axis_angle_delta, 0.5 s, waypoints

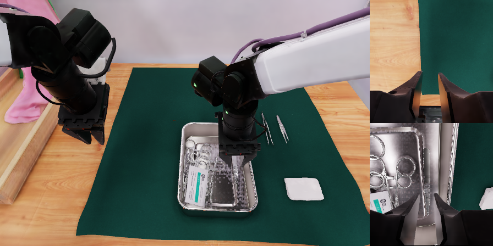R 264 -112 44, 29 -11 -95, -5 -99 10, 22. L 265 188 119, 36 0 -93, 0 -100 -1, 25. Camera -69 -10 494, 71 2 -70, 2 -100 -1

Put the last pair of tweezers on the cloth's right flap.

right position: -0.1 -0.1 -2.6; rotation: 0.37 0.71 0.60 0.2; gripper: 2.2
left position: 0.0 0.0 0.0; gripper: 2.6
